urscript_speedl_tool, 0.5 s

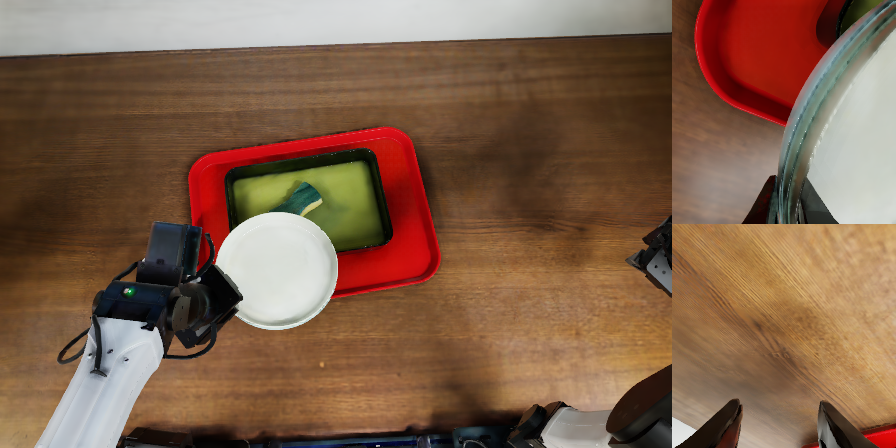R 446 761 253, -11 94 33, -66 18 -73, 37. L -154 807 185, 26 94 22, 70 -34 63, 10. Camera 909, 0 93 36, 100 0 0

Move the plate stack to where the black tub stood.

speedl(in_tool([0.000, 0.000, 0.000, 0.00, 0.00, 0.00]), a=5) # right
rq_move(153) # right
speedl(in_tool([0.116, -0.193, -0.077, 0.02, 0.04, -0.36]), a=5) # left
rq_move(255) # left
